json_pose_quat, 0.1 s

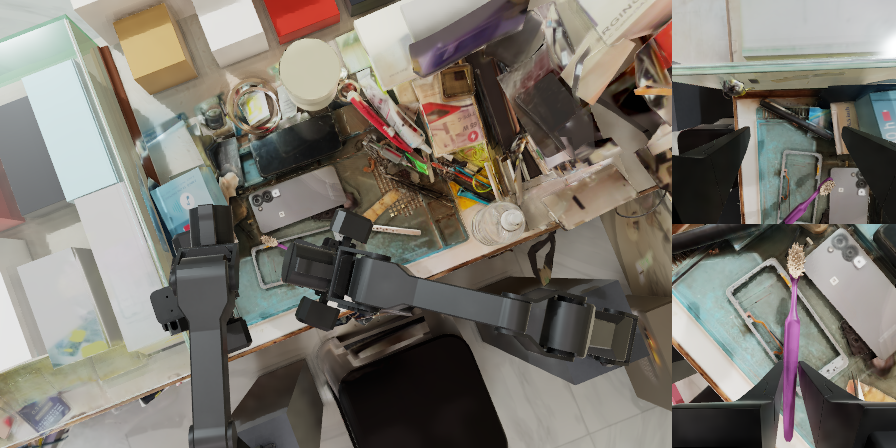R 282 89 58, 21 23 -95, 73 -68 0, 11. L 302 266 132, -3 25 -97, 100 -3 -4, 82. Camera 265 73 1220, 6 -3 -100, -37 -93 0
{"right": {"position": [0.282, 0.089, 0.058], "rotation": [0.065, -0.904, -0.395, -0.147], "gripper": 0.011}, "left": {"position": [0.302, 0.266, 0.132], "rotation": [0.100, -0.712, -0.691, -0.076], "gripper": 0.082}}

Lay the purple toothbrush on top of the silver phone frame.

{"right": {"position": [0.280, 0.092, 0.057], "rotation": [0.066, -0.905, -0.393, -0.147], "gripper": 0.005}, "left": {"position": [0.301, 0.268, 0.132], "rotation": [0.099, -0.711, -0.692, -0.077], "gripper": 0.083}}
